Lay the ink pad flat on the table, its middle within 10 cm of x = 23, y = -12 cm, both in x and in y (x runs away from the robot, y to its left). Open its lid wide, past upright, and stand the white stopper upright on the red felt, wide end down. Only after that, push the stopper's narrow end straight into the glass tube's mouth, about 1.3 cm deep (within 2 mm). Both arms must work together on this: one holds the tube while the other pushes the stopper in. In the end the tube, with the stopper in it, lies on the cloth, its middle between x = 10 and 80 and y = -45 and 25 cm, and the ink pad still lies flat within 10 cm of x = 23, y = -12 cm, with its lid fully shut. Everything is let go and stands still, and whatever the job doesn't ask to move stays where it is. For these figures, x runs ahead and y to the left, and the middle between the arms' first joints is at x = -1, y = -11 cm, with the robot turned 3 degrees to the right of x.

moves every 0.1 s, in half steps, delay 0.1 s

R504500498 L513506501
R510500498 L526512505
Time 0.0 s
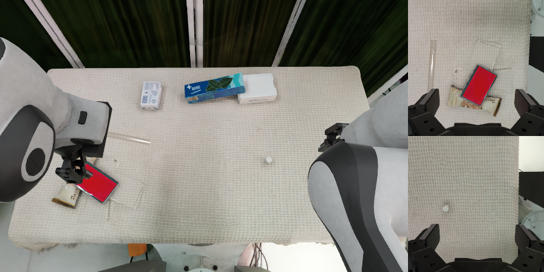C567 R563644286500600501492501400085e554560168 L439643295499600503494503400085e430559177

R521502495 L553524509
R531502491500498500500 L577538512
R534502491 L581544511
R539504488500494500500 L589554511
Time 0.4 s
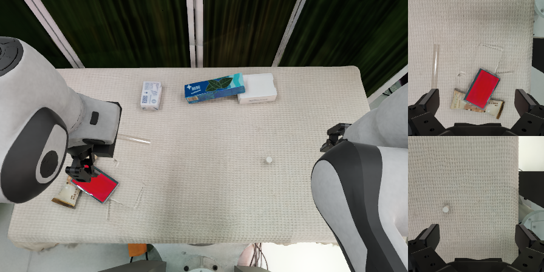C567 R564644286500600501491501400085e554560168 L445644297498600504493504400085e430558179

R545504485499492499500 L591556512
R549506483500492497500 L595558513496496496500
R541506484500494497500 L574548510496496496500
R539506482498494496500 L575548508497496497500
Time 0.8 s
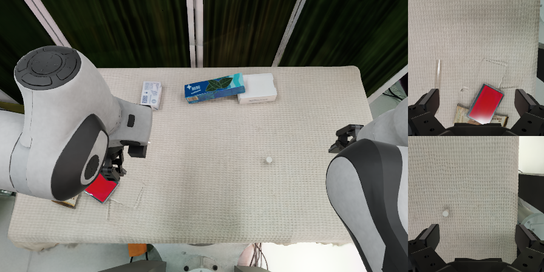C567 R569644285499600501493501400085e554560168 L456650298498600504492504400085e431556184

R541506481498494496500 L579546512497496497500
R545508479498492496500 L592548513
R538506481499494499500 L577540510494496497500
R539508479499494499500 L581542514494496497500
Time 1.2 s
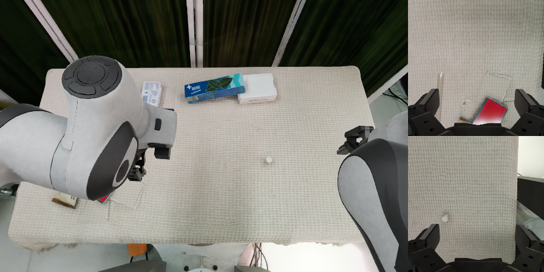C567 R574644285499600501494501400085e554560168 L466656299498600505492505400085e433554190

R541508478499494499500 L584544516494496497500
R545508476498492496500 L595548519496496496500
R538508478498494496500 L581540514496496496500
R533508479497494497500 L584544514494496494500
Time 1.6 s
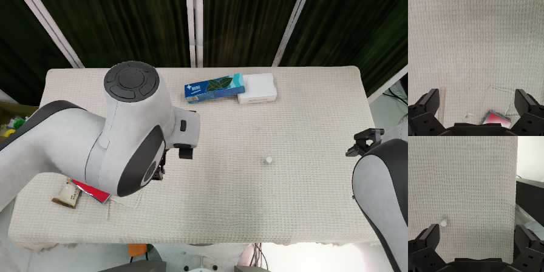C567 R579644283499600501496501400085e554560168 L478661301497600505492505400085e435552198

R531508480499494499500 L587544514494496494500
R533508479499492499500 L595548516496496496500
R528508480497494497500 L581540511494496497500
R524508481497494497500 L585544512494498497500
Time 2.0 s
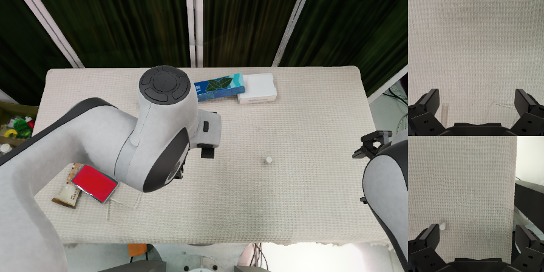C567 R582644282498600501497501400085e554560168 L487666303498600505493505400085e438552206

R519508483498494496500 L585546515
R519508483498494496500 L592550519
R518508484 L573542517
R515508484 L575546517
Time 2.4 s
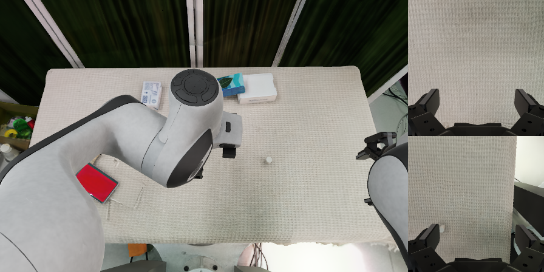C567 R584644282499600500497500400085e554560168 L500671304500600504493504400085e441552216

R512508484 L578546519
R511506486 L587550522
R511506486 L573542517
R511506486 L577546518
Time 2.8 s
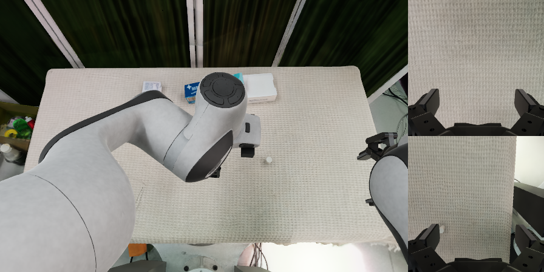C567 R585645282499600500498500400085e554560168 L510676306500600503493503400085e444553226

R507506487 L581548519
R504504490 L590552522
R501502493 L575544517
R498498496 L578548517
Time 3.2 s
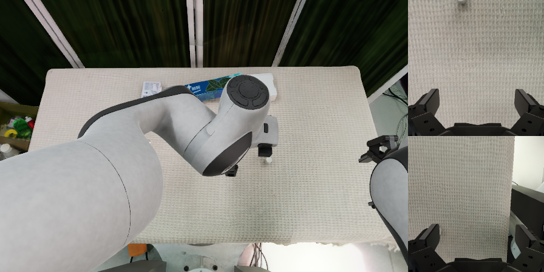C567 R586646280500600499499499400085e554560167 L520681307500600503493503400085e448556235

L581550519
L590554522
L574546518
L577552518499496501487
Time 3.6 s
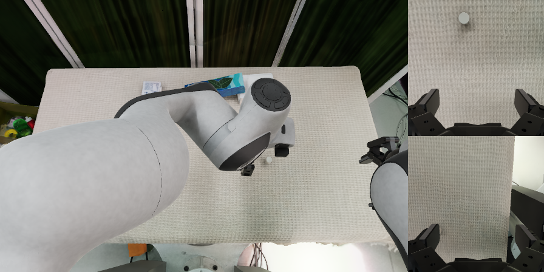C567 R586645280500600500500500400085e554561166 L529685308500600503493503400085e452560243

L577558521499494501487
L578560525500494503487
L563554521
L558554520500496503478
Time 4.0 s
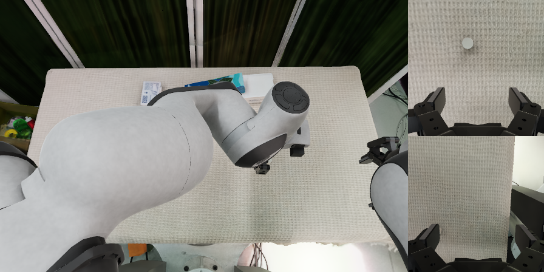C567 R586645280500600500500500400085e554561166 L541691310501600502495502400072e458566251

L549552519500494503478
L543548519502494504478
L539542518502494504492
L533538515502496504500
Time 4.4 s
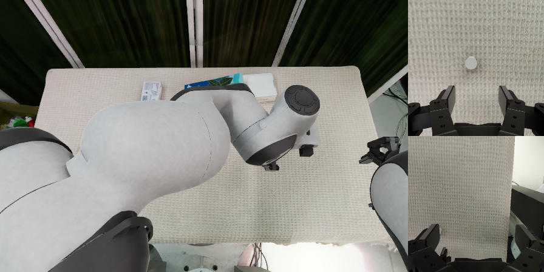C567 R586645280500600500500500400085e554561166 L547697311501600501497501400050e462571256

L526532514
L520528514502496504490
L516526512502496504490
L516526512502496504490
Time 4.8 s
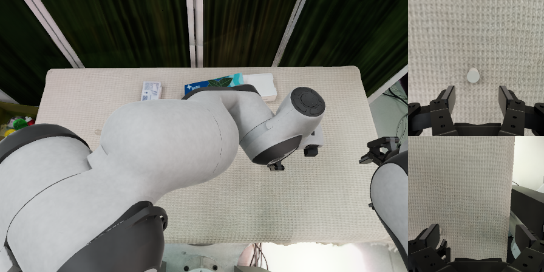C567 R586645280500600500500500400085e554561166 L551699312501600501497501400045e465574258

L514528511503496506500
L514528511503496506500
L512524508503496506500
L509520508
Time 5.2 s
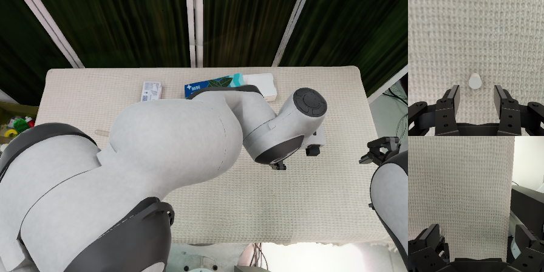C567 R586645280500600500500500400085e554561166 L553702312501600501499501400040e466576259

L503516508
L500512508
L500512508
L500512508
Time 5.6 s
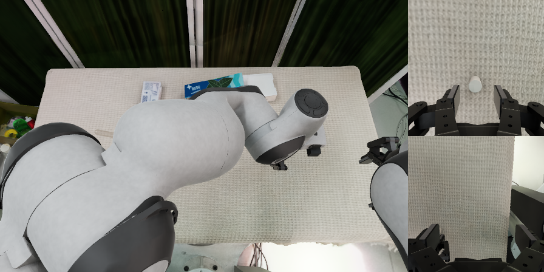C567 R586645280500600500500500400085e554561166 L553702313501600501499501400040e467577260

L500512506
L501510501
L501506501
hold
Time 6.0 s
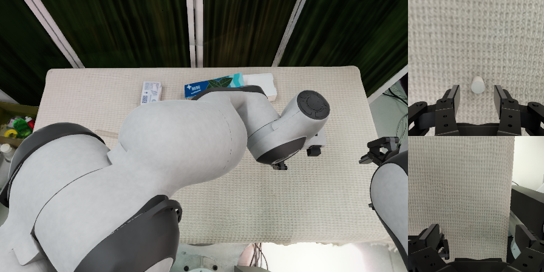C567 R586645280500600500500500400085e554561166 L553704313499600502500502400040e468578260

hold
L497496500
L497496500
L497496497
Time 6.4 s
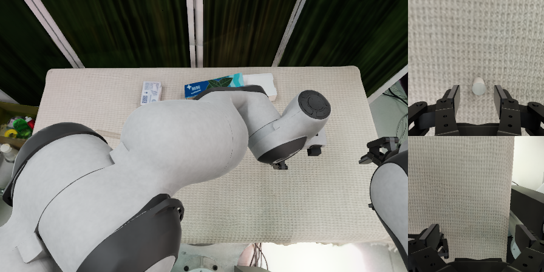C567 R586645280500600500500500400085e554561166 L553704313499600502500502400040e468578260

L497496497
L497496497
L497496497
L497496497
L497496497
L497496497
L497496497
L497496497
L497496497
L497498497
L497498497
L497500497
L497500497
L497502497
L496510496
L496518496
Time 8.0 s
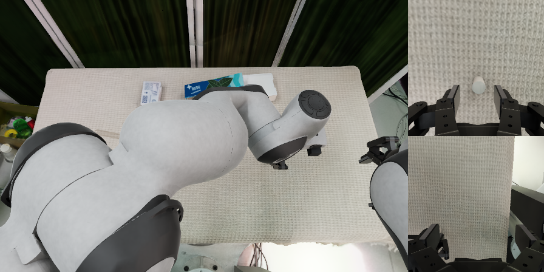C567 R586645280500600500500500400085e554561166 L553704313498600502500502400040e468578260

L497526497
L500530500
L503530506
L507532510
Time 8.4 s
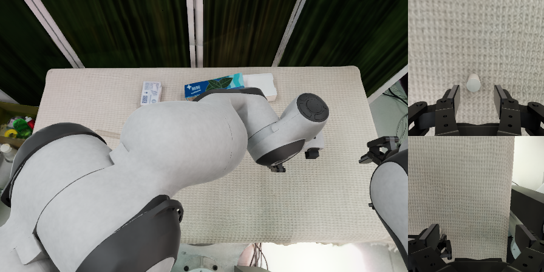C567 R586645280500600500500500400085e554561167 L552705311497600501500501400040e468578260

L510532510
L512536511
L514538511
L514534511
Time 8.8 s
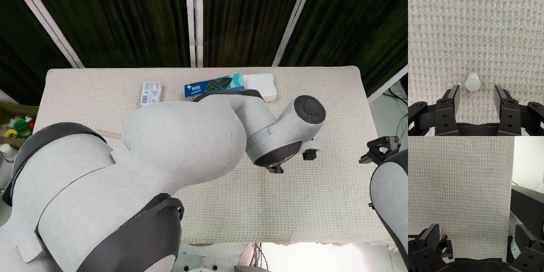C567 R586645280500600500500500400085e554561167 L551708311497600501499501400040e468579261

L516530510
L516524510
L517520511
L516518512
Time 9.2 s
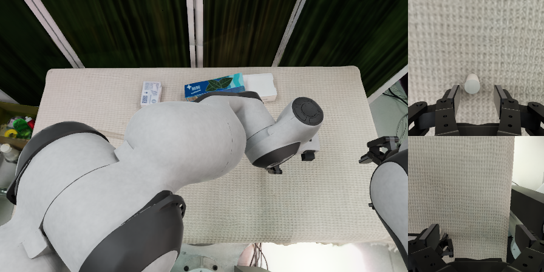C567 R586645280500600500500500400085e554561167 L551709311497600501499501400040e469579261

L516518512
L514518511
L512514508
L510508507
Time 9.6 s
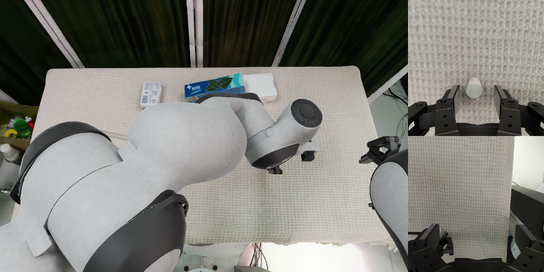C567 R586645280500600500499500400085e554561167 L552711312499600502500502400040e470580262

L507500507
L506496506
L502494504
L497496500
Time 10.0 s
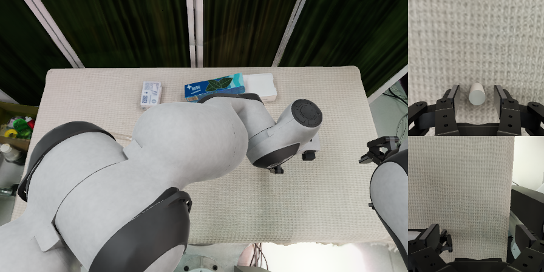C567 R586645280500600500499500400085e554561167 L553712313499600502500502400040e470582263

L497498497
L496500496
L496500496
L496500496
L496500496
L496500496
L497498497
L497498497
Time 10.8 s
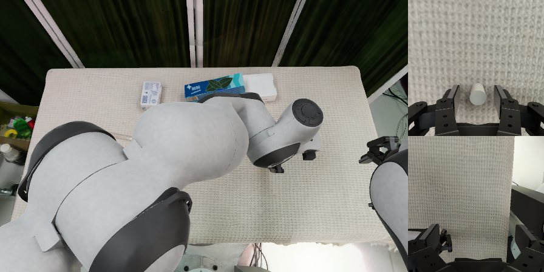C567 R586645280500600500499500400085e554561167 L553711313499600502500502400040e470582263

hold
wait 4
L499498499500500500464
L499498499500500500464
L499498499500500500464
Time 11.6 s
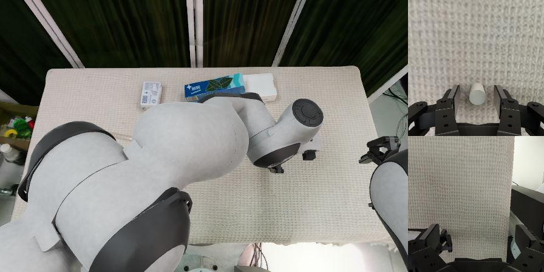C567 R586645280500600500499500400085e554561167 L553712313499600502500502400032e470582262

L499498499500500500479
L499498499500500500492
L499498499500500500491
L499498499500500500491
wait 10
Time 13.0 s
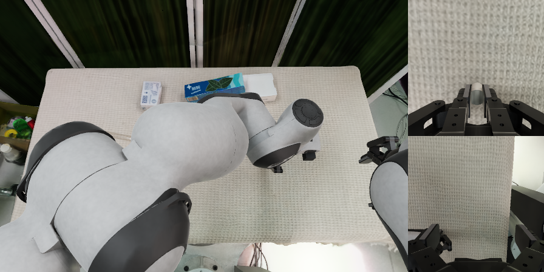C567 R586645280500600500499500400085e554561167 L553711313499600502500502400013e470581262

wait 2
L500486500
L500472500
L494442500500500494490
L490418499498500490490
L487422496497500489490
L474416492495502482490
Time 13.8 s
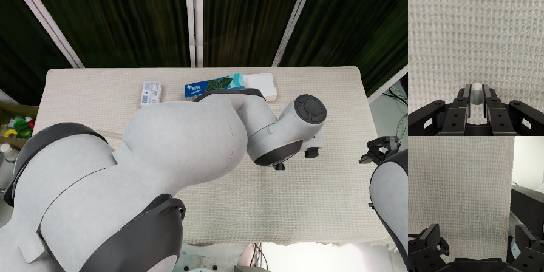C567 R586645280500600500499500400085e554561167 L553704314500600504500504400013e468578260

L463418490494502475490
L462426491494504472490
L446432496496504466490
L433436497498502462490
